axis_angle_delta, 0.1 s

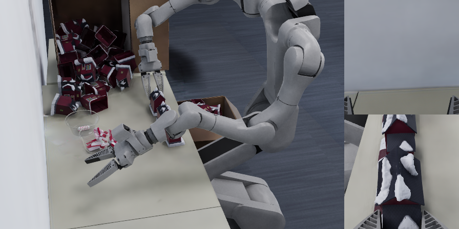R 178 -330 62, -6 57 -82, 100 9 -1, 48. L 503 241 137, 88 3 -47, 1 -100 -3, 119. Base. Camera 492 1695 1333, -16 -82 -56, -98 19 0

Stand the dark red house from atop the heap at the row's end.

right position: 0.0 0.0 0.0; gripper: 4.4
left position: 0.0 0.0 0.0; rotation: 0.05 -0.99 0.09 0.1
base: 0.0 0.0 0.0
